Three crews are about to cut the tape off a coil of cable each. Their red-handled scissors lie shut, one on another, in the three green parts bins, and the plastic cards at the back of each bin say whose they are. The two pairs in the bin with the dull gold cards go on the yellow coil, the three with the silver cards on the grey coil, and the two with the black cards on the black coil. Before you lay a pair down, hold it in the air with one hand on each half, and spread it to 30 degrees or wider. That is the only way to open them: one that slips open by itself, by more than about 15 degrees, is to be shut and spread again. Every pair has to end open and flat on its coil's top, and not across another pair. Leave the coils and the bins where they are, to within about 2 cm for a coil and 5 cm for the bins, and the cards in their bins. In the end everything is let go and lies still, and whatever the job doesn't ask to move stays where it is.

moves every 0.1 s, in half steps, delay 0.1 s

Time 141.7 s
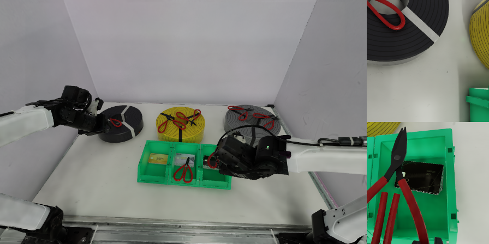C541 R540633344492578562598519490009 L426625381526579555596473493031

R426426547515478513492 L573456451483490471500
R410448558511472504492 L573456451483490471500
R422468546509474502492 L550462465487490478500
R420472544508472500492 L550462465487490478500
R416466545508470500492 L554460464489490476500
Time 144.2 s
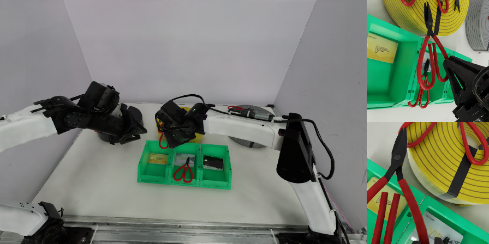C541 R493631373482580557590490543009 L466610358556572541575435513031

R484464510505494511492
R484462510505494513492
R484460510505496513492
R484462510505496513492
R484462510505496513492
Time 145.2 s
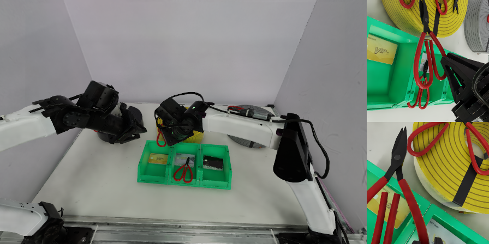C541 R491630375478579557589492546009 L466610359556572542574435513031

R500480500
R502482500
R502484500
R502490500
hold
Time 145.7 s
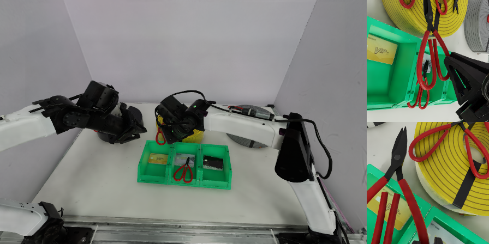C541 R490627375476578558589494546009 L466610359556572542574435513031

hold
R500506500
R500506500
R500504500
R502506500
R500506500
R502506500
R502504500
R502506500
R500504500 L510524516502498500500
R500504500 L522546534503496497500
R500504500 L522548536503494497500
R500504500 L528560535501496496500
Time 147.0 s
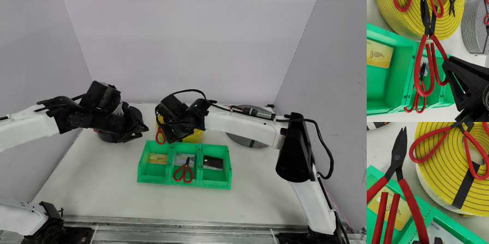C541 R490626375476578558589494546009 L467610360556570543574433512031

R502504500 L532552532503498493500
R502504500 L533544532504500489500
R502504500 L530542524502500491500
R500504500 L521542514497502497500
R500504500 L515538505494502499500
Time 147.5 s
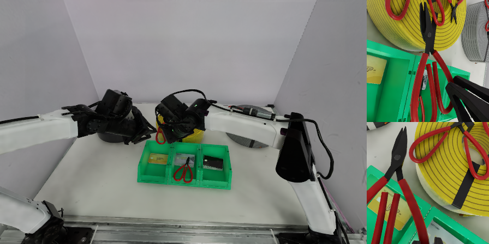C541 R490626375476578558589494546009 L473618368558568546571431512031

R500504500 L508540498490504502500
R502504500 L505538495491504504500
R500504500 L505534493491504504500
R500504500 L507532492491504504500
L507530492491504504500
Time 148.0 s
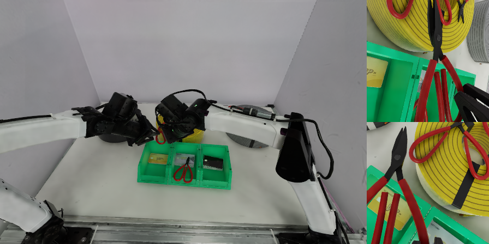C541 R490626375476578558589494546009 L475623369557570543572432514031

L505526493490504502500
L505516493494504501500
L503508493
L502504491
L503502493
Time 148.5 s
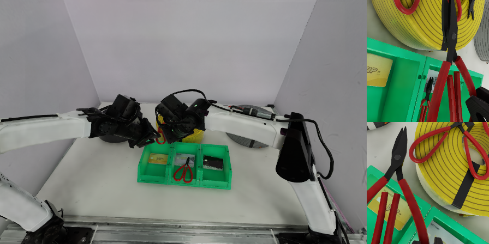C541 R490626375476578558589494546009 L475627369556572541574434516031

L503504493
L503502493
L501504494
R502504500 L501502494
R502504500 L499504496
R502504500 L499504496
R502504500 L499504496
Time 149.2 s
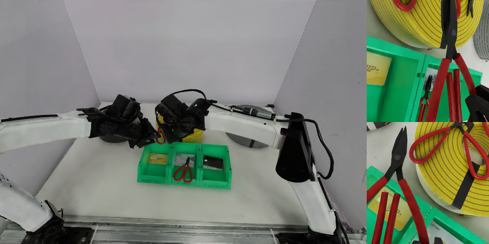C541 R490626375476578558589494546009 L476627369557572540573434515031

R502504500 L498504498
R502504500 L498504498
R502504500 L498502498
R502504500 L498504498
R502504500 L498504498
R502504500 L498504498
R500504500 L498504498
R500504500 L498504498498500500469
L498504498498500500469
L500502498498500500483
L498504498498500502493
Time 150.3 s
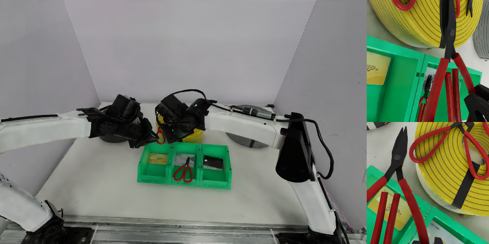C541 R490626375476578558589494546009 L476627369557572540573434515008

L498504498498500502493
L498504498498500502493
R508502507500486498492 L487504499498514502493
R513502514500472500492 L478502501498528500493
R519502522500458500492 L473502500498542500493
R528490527503450497492 L475492499502552498493
R531480530505446497492 L478482503503554495493
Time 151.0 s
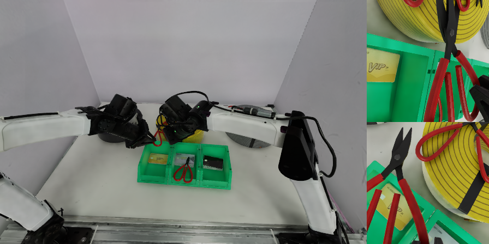C541 R490630376468579552583497555009 L472629369560574531576435509008

R531474530507446496492 L479478505505556495493
R525478521507460496492 L488480501503542497493
R520480508505474497492 L496484493503528497493
R516482499503484497519 L501486487502516498493
R516482497503490497519 L504486489502512498493
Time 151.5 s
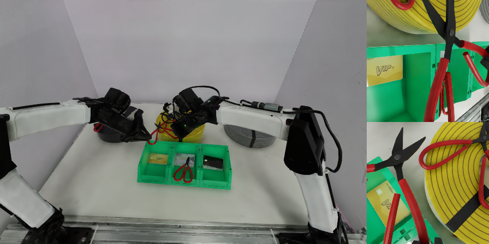C541 R493629381456578544569497573010 L468629371566574517575435492008

R516480497503494497517 L505484493503508495493
R511476495 L508478500505506493493
R507474492 L509478504507504492493
R503476493 L509478504505502495493
R499452494506498511500 L507484505505502495493
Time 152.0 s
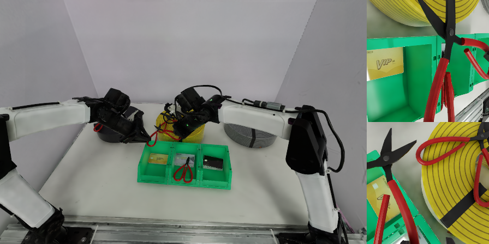C541 R495628381457579544567494574027 L468629369566574513575435490008

R495434495510498516500 L503488505
R497430484508504519500 L501492504
R495426477507512521500 L501494504
R497464460495524513490 L483496526504488499493
R503502448484536503490 L464500553504476499493
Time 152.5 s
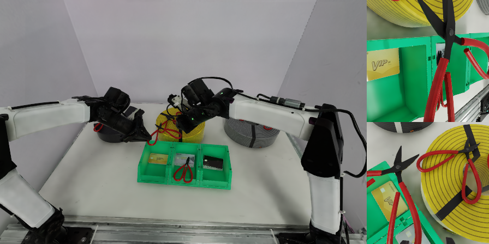C541 R498617379453574548568495573025 L469628369567573513574434489008

R496524454481532498492 L466500550504478499493
R504544452478532493500 L456502563502470500493
R511544459478534493500 L454508569500468502493
R514544460477538491500 L445510584500460502493
R507536468482530494500 L456514571500468502493
